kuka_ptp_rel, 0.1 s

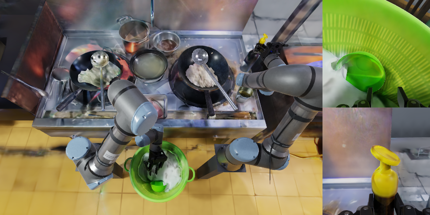R joints -101 -115 -122 37 101 -4, 649 -613 306, 94 0 -33, 0 -100 0, 33. L joints -141 -132 -136 -42 58 119, -70 49 -68, -75 9 -65, -21 91 36, 39. Camera -220 12 1202, 43 -1 -90, 0 -100 1

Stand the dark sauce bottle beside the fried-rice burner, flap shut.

R: PTP_REL {A1 -0.03, A2 -0.99, A3 0.06, A4 0.93, A5 0.03, A6 -0.01}
R: GRIP(0.2)
L: GRIP(39.3)
